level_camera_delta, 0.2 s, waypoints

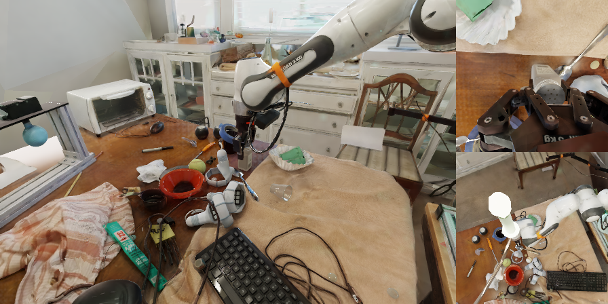R 56 452 742, -1 100 -3, -53 -3 -85, 50. Camera 516, -1 51 86, 100 1 0

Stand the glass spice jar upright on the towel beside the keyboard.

R500498505504499498459
